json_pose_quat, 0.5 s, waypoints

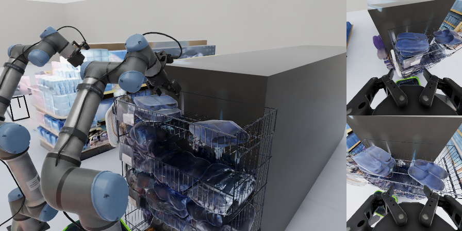R 492 -257 1388, 67 13 -73, 20 -98 1, 87. L 427 205 1422, 65 -24 -72, -34 -94 0, 87. Camera -279 -1003 1648, 69 65 -31, 68 -73 0
{"right": {"position": [0.492, -0.257, 1.388], "rotation": [0.033, -0.926, -0.095, -0.364], "gripper": 0.087}, "left": {"position": [0.427, 0.205, 1.422], "rotation": [0.065, 0.914, -0.161, 0.366], "gripper": 0.087}}

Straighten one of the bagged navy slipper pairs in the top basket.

{"right": {"position": [0.595, -0.295, 1.306], "rotation": [0.123, -0.866, -0.374, -0.308]}, "left": {"gripper": 0.088}}
